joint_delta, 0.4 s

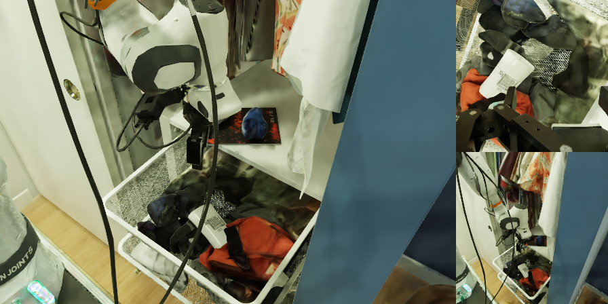R joints 0 5 -8 -154 13 160 44, 406 -57 61, 2 6 -100, 89 45 4, 88. Camera -28 -469 653, 56 44 -70, 62 -78 0

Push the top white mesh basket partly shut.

R491513502452413464337500
